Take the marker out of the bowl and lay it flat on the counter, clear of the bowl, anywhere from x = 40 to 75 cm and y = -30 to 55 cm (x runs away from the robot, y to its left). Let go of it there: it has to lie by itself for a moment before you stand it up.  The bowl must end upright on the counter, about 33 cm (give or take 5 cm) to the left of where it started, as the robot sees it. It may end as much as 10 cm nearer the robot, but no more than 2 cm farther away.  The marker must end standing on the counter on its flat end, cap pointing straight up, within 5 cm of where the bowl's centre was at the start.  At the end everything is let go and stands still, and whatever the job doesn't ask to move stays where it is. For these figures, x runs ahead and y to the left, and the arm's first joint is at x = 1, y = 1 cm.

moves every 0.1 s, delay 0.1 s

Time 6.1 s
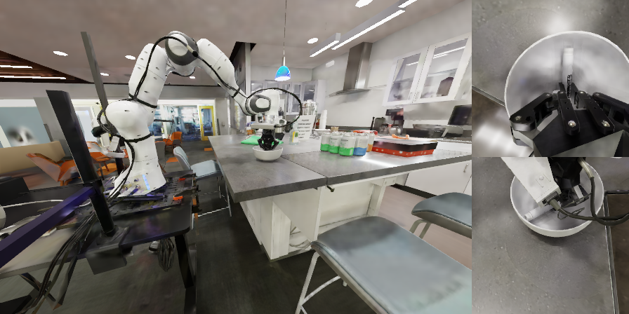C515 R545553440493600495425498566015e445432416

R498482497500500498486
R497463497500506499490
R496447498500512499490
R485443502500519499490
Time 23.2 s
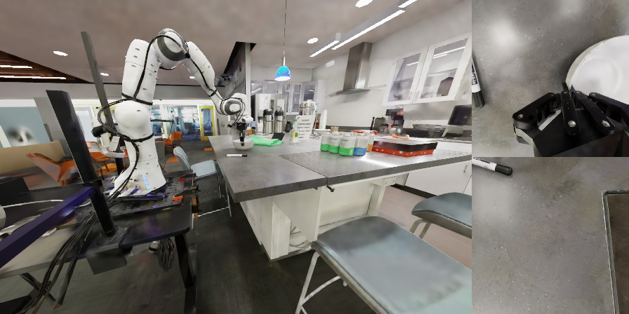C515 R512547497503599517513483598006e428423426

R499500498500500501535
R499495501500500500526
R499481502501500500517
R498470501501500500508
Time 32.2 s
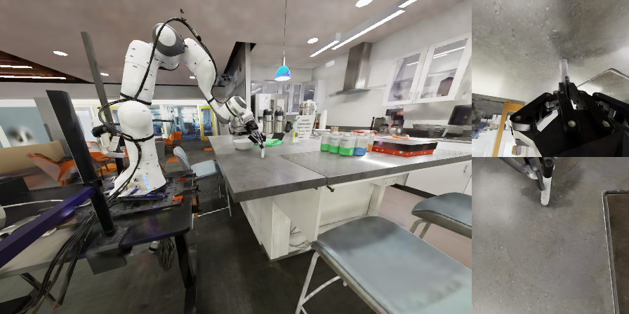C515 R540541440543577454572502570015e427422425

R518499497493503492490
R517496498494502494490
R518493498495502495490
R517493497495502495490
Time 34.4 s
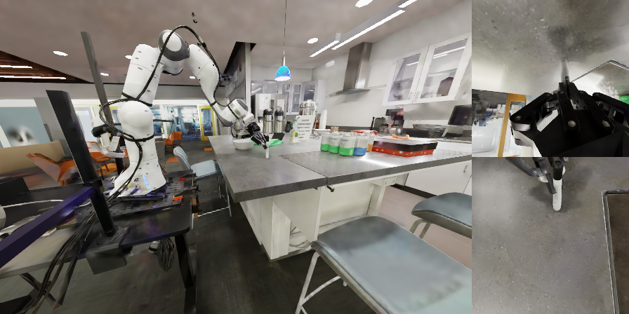C515 R545541440548570447574500568015e430425429

R499507500
R500506501
R500506501
R501505502
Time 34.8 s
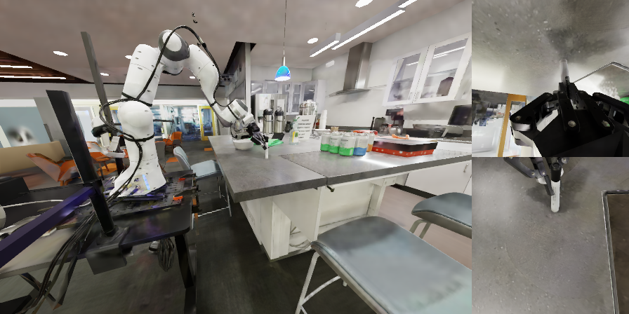C515 R544542439547570447574501567015e430425429

R501505502
R501504502501500499521
R501504502501500499521
R501503502501500499540
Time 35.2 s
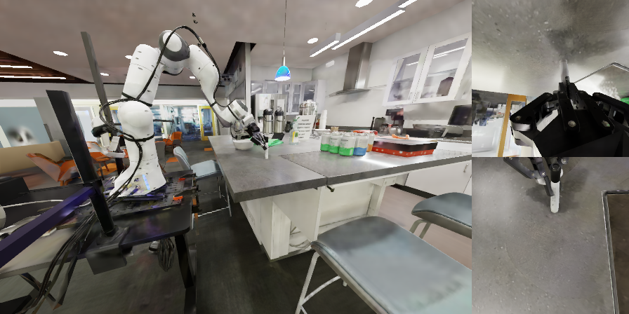C515 R544542439547570447574501567023e430425429

R501502502501500500532
R498495507501499500529
R494488510501499500520
R487476517501500500523
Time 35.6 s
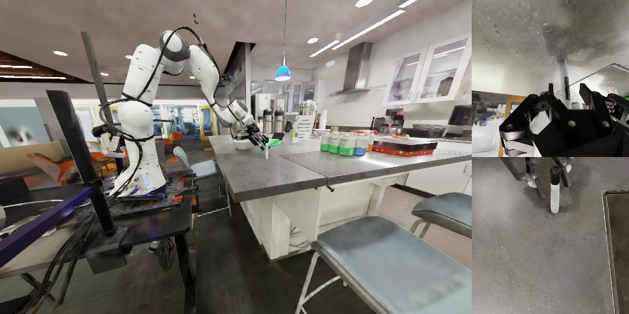C515 R544543440548570447574501567055e430425430

R480464523501500500514
R474456524500501500522
R469453523500502501515
R470461516500502502515
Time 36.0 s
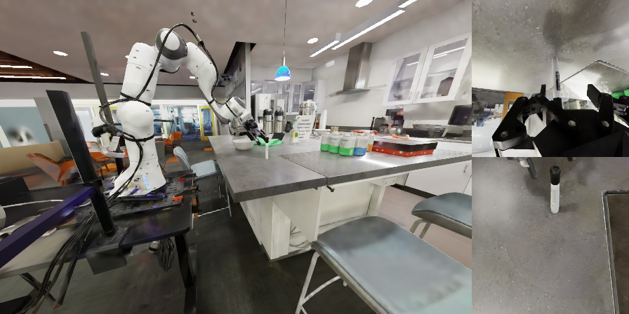C515 R542535447550569449573498569076e426423429

R473469510500502503510
R479481501499501504500
R484490497499501505500
R487495494499501505500
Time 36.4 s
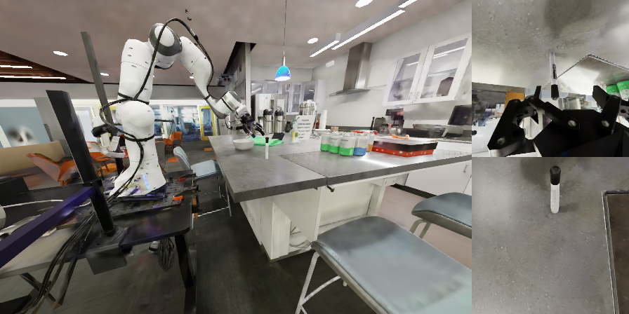C515 R537527452551569449573496568089e421420427

R489496495499501505500
R490496495499501504500
R490495495499501504500
R491495497499500503500
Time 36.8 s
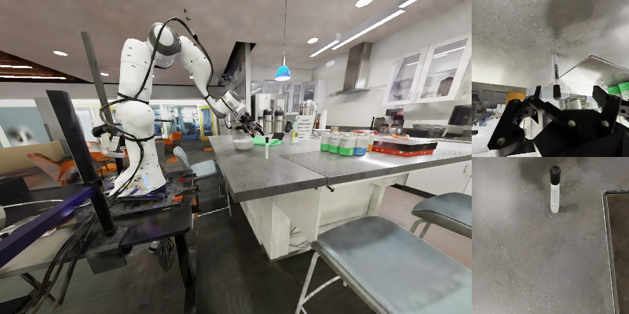C515 R536527451550570448574498568089e421419426

R493496498
R496497499
R498499499
hold
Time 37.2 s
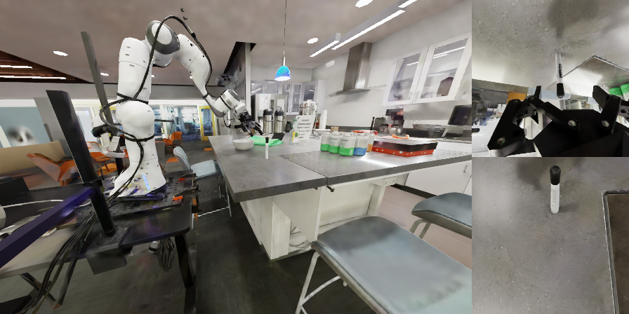C515 R534525451548571448574500568089e419419425

hold
R502501501
R502501501
R502501501
R502501501
R502501501
R502501501
R502501501
R502501501
R502501501
R502501501
R502501501
R502501501
R502501501
R502500501
R502500501
R502500501
hold
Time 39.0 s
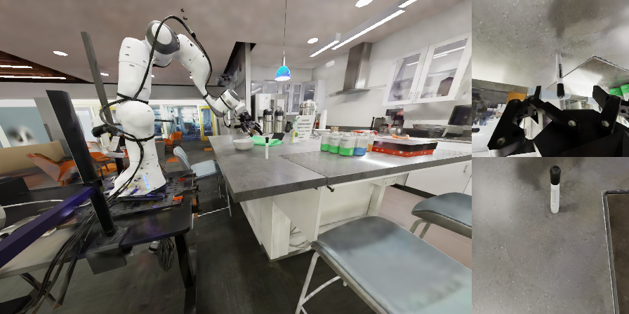C515 R534526451548571448573500568089e419419425

done
